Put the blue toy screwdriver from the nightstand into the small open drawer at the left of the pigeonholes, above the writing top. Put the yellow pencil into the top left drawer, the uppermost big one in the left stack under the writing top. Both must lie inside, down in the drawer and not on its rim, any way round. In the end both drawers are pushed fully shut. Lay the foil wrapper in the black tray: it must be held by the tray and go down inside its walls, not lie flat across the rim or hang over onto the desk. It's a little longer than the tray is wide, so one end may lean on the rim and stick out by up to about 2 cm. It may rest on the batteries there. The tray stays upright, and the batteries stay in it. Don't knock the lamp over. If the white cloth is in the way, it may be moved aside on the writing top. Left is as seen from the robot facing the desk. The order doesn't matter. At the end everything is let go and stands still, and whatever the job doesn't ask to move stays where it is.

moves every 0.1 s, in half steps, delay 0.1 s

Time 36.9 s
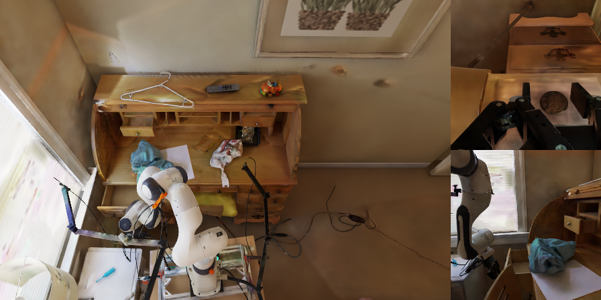C556 R373947419501590543400500501045e436791402

R495494506
R497494510
R499498511
R499500506
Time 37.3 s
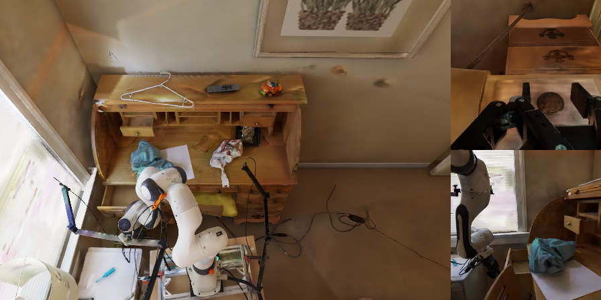C556 R373946419500590543400500501046e436790402

hold
hold
R498504499
hold
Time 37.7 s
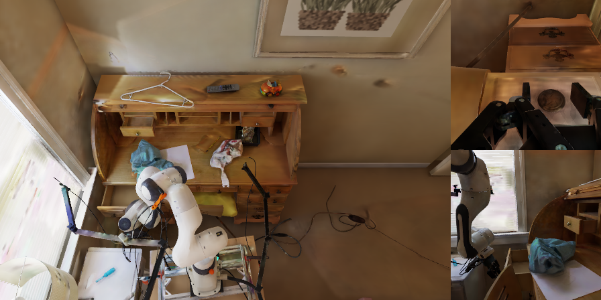C556 R373946419500590543400500500046e436790402

hold
hold
hold
hold
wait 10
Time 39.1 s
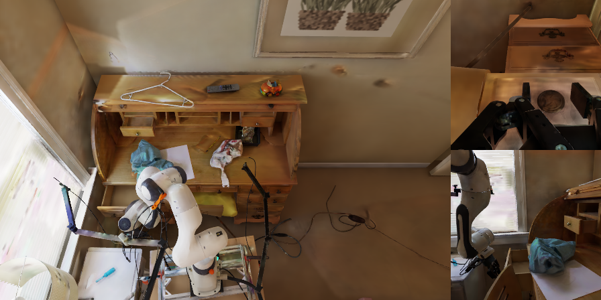C556 R373946419500590543400500500046e436790402

hold
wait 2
R492482462499488497500
R485464423494478495500
R474442388488458492500
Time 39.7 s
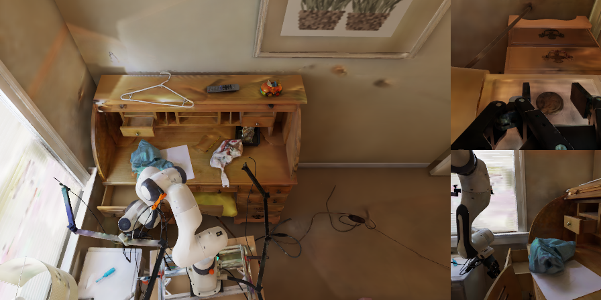C556 R371946416499591542400501496046e435790401

R468424372486442488500
R468412381486432488500
R473408394488428489500
R475414407489426490500
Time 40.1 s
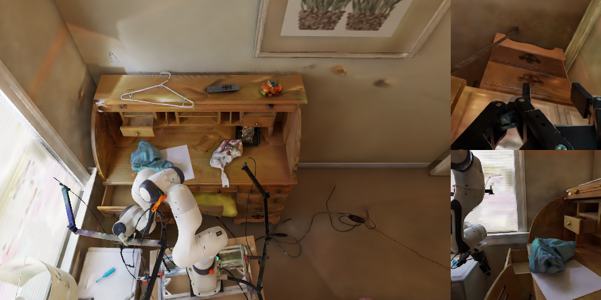C556 R363938397492595531406503465046e435785397

R477420412490426493500
R478428415492424494500
R479434418491424495500
R479440418492424498500
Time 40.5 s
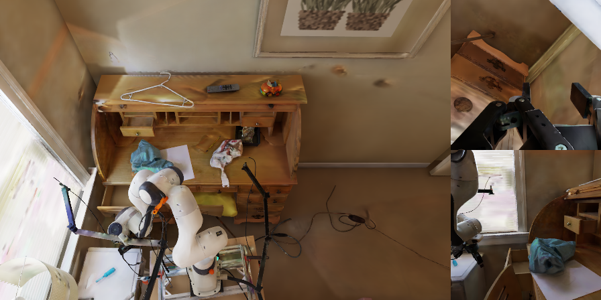C556 R357930385485597521423502436046e436780394

R477444417494424499500
R477452412495424502500
R476458410496422503500
R475466404498420504500
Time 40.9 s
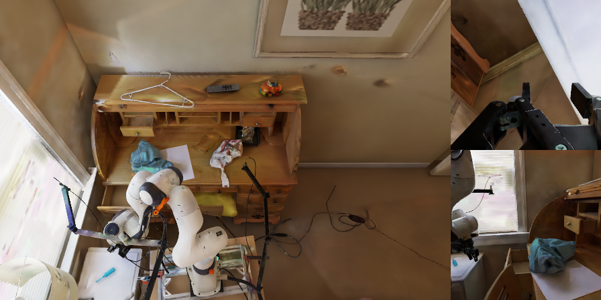C556 R349923370478597508459498409046e436778392

R473474399498420504500
R467482392497420505495
R464490385497420505495
R459496383497420505495
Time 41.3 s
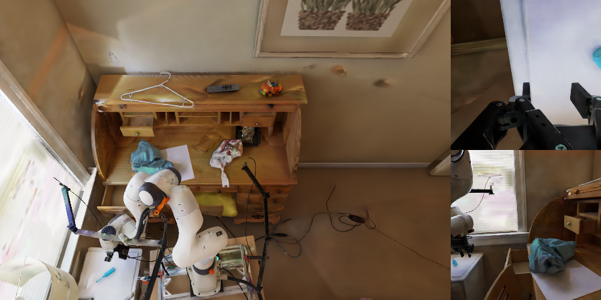C556 R344919355474597497499497400041e434780392

R451498383498420508500
R449498384499420511500
R449500389501422512500
R454500400501430512500
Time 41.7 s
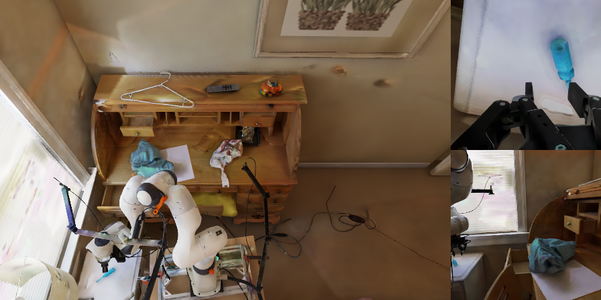C556 R337918337473595486539497408040e429786393

R458500409502438510500
R471500443502458505500
R482500469503476504500
R492500489502490501500
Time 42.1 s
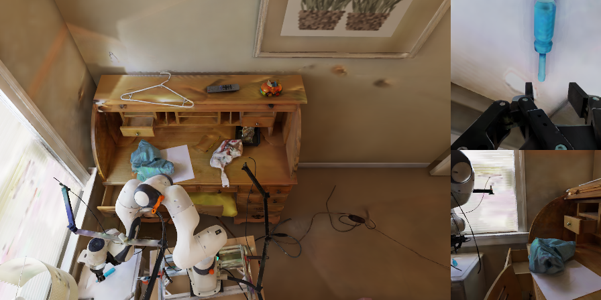C556 R333918326473594478561499421040e425791394

hold
hold
hold
hold
